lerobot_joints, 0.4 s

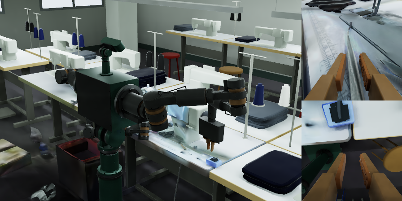R joints 16 35 -17 -125 -84 -82 -107, 329 -432 130, 1 0 -100, -9 -100 0, 17. L joints -84 -120 154 -75 81 122 -96, 372 197 16, 46 76 -46, 85 -52 0, 16. Camera -1000 -1555 982, 61 72 -33, 77 -64 0
{"right_j1.pos": 16.5, "right_j2.pos": 34.5, "right_j3.pos": -17.2, "right_j4.pos": -124.7, "right_j5.pos": -84.5, "right_j6.pos": -81.6, "right_j7.pos": -107.4, "right_grip.pos": 24, "left_j1.pos": -84.4, "left_j2.pos": -120.3, "left_j3.pos": 154.0, "left_j4.pos": -74.8, "left_j5.pos": 81.5, "left_j6.pos": 122.2, "left_j7.pos": -96.0, "left_grip.pos": 22}

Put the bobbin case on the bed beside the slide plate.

{"right_j1.pos": 16.5, "right_j2.pos": 34.5, "right_j3.pos": -17.2, "right_j4.pos": -124.7, "right_j5.pos": -84.5, "right_j6.pos": -81.6, "right_j7.pos": -107.4, "right_grip.pos": 23, "left_j1.pos": -84.4, "left_j2.pos": -119.9, "left_j3.pos": 156.0, "left_j4.pos": -76.8, "left_j5.pos": 81.8, "left_j6.pos": 122.3, "left_j7.pos": -93.2, "left_grip.pos": 37}
